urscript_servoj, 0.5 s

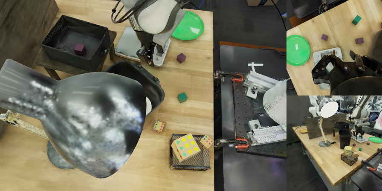R joints -27 25 10 -128 -7 135 11, 441 -140 63, -30 7 -95, 41 91 -6, 62. Camera 439 331 691, 4 -44 -90, -99 -13 2
servoj([-0.4706, 0.4399, 0.1673, -2.2271, -0.1233, 2.3598, 0.1968])
rq_move(75)

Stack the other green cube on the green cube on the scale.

servoj([-0.4269, 0.2297, 0.1864, -2.5706, 0.0044, 2.5995, 0.4576])
rq_move(74)
